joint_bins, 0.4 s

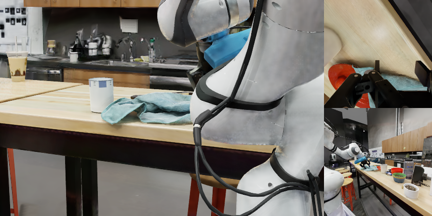R joints 2 -40 11 -161 -15 144 -6, 418 50 92, 43 -19 -88, -39 84 -37, 58. Camera -726 141 272, 98 4 -18, 4 -100 0

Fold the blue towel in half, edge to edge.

120 146 161 137 95 146 134 128
